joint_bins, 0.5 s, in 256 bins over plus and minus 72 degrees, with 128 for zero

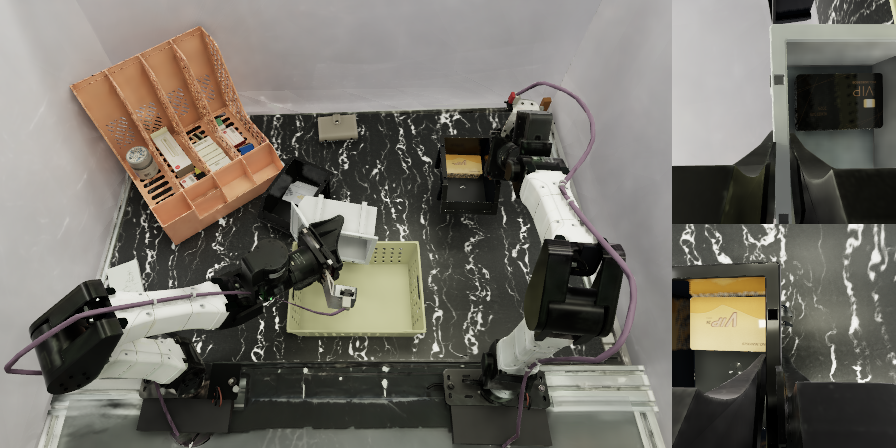R joints -5 91 69 -18 -6 3, 436 -322 169, 76 4 -65, -4 -99 -11, 8. L joints -55 72 27 36 -1 92, 256 3 214, 59 -80 -15, -6 15 -99, 8. Camera -196 -34 984, 51 5 -86, 3 -100 -4

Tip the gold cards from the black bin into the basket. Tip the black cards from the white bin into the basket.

128 128 128 128 128 128 0 133 142 114 172 148 142 0
